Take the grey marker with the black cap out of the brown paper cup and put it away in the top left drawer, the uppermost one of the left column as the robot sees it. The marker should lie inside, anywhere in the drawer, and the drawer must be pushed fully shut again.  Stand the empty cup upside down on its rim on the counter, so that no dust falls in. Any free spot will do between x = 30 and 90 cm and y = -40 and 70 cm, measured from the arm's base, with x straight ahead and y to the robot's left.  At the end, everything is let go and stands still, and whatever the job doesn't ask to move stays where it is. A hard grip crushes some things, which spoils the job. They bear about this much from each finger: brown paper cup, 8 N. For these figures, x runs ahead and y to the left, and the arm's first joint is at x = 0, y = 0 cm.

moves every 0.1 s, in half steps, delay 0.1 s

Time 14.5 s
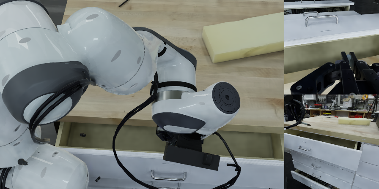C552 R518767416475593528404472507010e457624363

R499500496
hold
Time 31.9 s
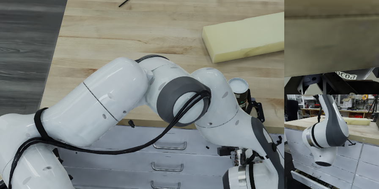C552 R568764461492464593400502492073e512691402

hold
R499498502502500501515
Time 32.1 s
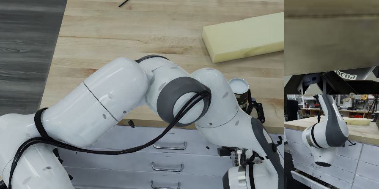C552 R568764461493464593400502493073e512691402

R499498502502500501515
R502502475500500500512
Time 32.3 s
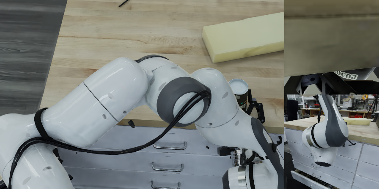C552 R568764461493463593400501493086e512691402

R505506449e503516499
R505506432e506520496
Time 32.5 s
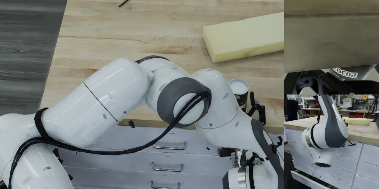C552 R569765456493464593400502493088e512692401

R502506441
R501506449
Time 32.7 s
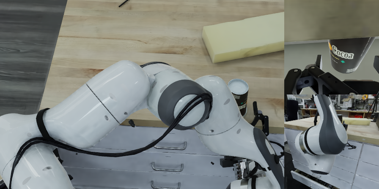C552 R569765451493463593400501493088e513694400

R503504444
R501502462
